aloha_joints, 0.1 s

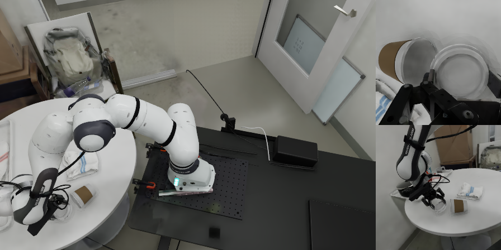R joints 19 51 14 -91 -19 115 73, 503 278 47, -29 -29 -91, 45 80 -40, 76. Camera -135 560 1254, 12 -58 -80, -98 -21 1
[0.339, 0.882, 0.238, -1.594, -0.335, 2.012, 1.279, 0.86]

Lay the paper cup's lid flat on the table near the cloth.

[0.220, 0.775, 0.300, -1.858, -0.300, 2.366, 1.219, 0.57]
